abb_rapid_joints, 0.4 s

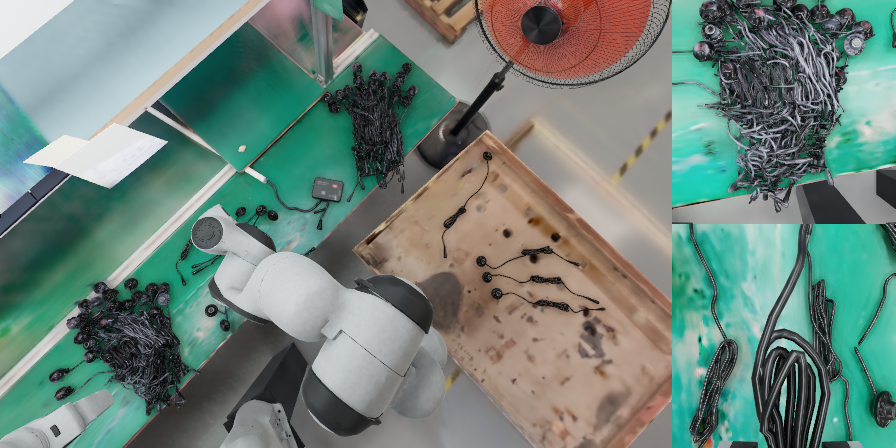R joints -18 8 36 -140 -11 150 -20, 474 -76 301, 7 0 -100, 100 2 7, 26. L joints 11 -37 18 -155 10 120 65, 307 397 453, 4 -3 -100, 0 -100 3, 78. Camera 226 -239 1246, 13 -10 -99, -59 -81 0
T_ROB_R: MoveAbsJ [-18.3,7.6,35.9,-140.4,-10.5,150.2,-20.0], vmax, fine, tool0;
T_ROB_R: g_MoveTo 25.9;
T_ROB_L: MoveAbsJ [10.8,-36.9,18.3,-155.1,10.0,120.3,65.1], vmax, fine, tool0;
T_ROB_L: g_MoveTo 78.0;

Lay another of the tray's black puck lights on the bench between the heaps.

T_ROB_R: MoveAbsJ [-4.9,18.4,26.5,-135.8,-21.2,155.0,-6.9], vmax, fine, tool0;
T_ROB_R: g_MoveTo 16.2;
